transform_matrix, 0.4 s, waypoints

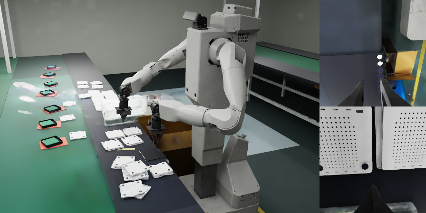R 534 -195 71, 9 0 -100, 100 0 9, 0. L 420 139 57, 2 -2 -100, -100 5 -2, 21. Camera 972 1695 876, -33 -88 -34, -94 35 0
right matrix: -0.003 0.996 0.092 0.534 1.000 0.003 0.001 -0.195 0.001 0.092 -0.996 0.071; gripper: 0.000
left matrix: -0.049 -0.999 0.018 0.420 -0.999 0.048 -0.017 0.139 0.016 -0.019 -1.000 0.057; gripper: 0.021

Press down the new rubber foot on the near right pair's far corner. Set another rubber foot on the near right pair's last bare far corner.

right matrix: -0.006 0.997 0.079 0.527 1.000 0.006 0.004 -0.189 0.003 0.079 -0.997 0.051
left matrix: -0.020 -1.000 -0.001 0.404 -1.000 0.020 -0.008 0.151 0.008 0.001 -1.000 0.035; gripper: 0.023
